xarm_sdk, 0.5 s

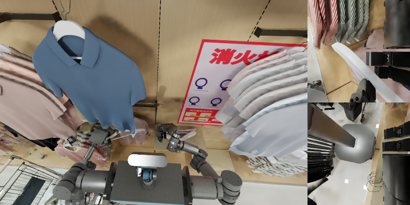R 393 -93 315, -65 7 -76, -60 57 56, 71, tips -106 -36 152, -143 -111 151, -120 -131 152, -51 -80 42, -35 -101 41. L 410 433 241, 16 -2 -99, 88 45 13, 8, tips -113 66 133, -111 90 132, -74 88 118, -47 84 39, -29 104 39. Camera -119 -30 1387, 66 3 -75, 5 -100 0
right.set_servo_cartesian([392.8, -93.1, 314.8, 143.3, -19.6, -120.0])
right.set_gripper_position(374)
right.move_thumb(-105.7, -36.4, 152.2)
right.move_index(-142.9, -111.4, 151.0)
right.move_middle(-120.1, -131.1, 151.5)
right.move_ring(-51.5, -80.2, 42.2)
right.move_little(-34.9, -101.3, 41.0)
left.set_servo_cartesian([410.0, 432.9, 240.8, 172.4, 5.2, 116.2])
left.set_gripper_position(39)
left.move_thumb(-113.0, 66.4, 132.6)
left.move_index(-111.0, 89.8, 132.4)
left.move_middle(-73.6, 87.5, 117.5)
left.move_ring(-47.0, 83.7, 39.3)
left.move_little(-29.1, 103.9, 39.5)

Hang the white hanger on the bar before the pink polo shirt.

right.set_servo_cartesian([392.8, -93.0, 314.8, 143.3, -19.5, -120.0])
right.set_gripper_position(366)
right.move_index(-143.0, -111.5, 151.0)
right.move_middle(-120.1, -131.1, 151.6)
right.move_ring(-51.6, -80.2, 41.8)
right.move_little(-35.0, -101.3, 40.6)
left.set_servo_cartesian([410.2, 433.1, 234.8, 172.6, 5.3, 116.2])
left.set_gripper_position(47)
left.move_thumb(-113.1, 65.9, 133.1)
left.move_index(-110.9, 89.8, 133.1)
left.move_middle(-73.9, 87.8, 117.7)
left.move_ring(-47.2, 83.9, 38.5)
left.move_little(-29.2, 104.0, 39.0)
